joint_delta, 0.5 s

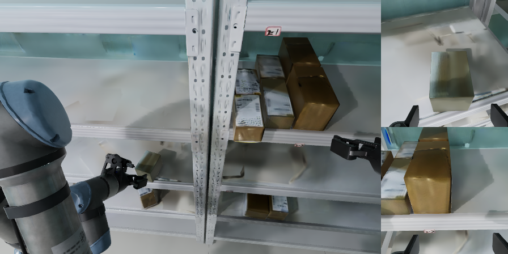R joints -73 -56 -140 -20 77 9, 448 -368 104, 82 1 -57, 2 -100 0, 87. L joints -66 -126 -151 45 64 29, 497 245 -243, 68 -18 -71, -26 -97 0, 86. Camera 76 -43 530, 66 10 -75, 13 -99 -3

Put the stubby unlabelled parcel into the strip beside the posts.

R500500500500500500501 L486458531515509487501
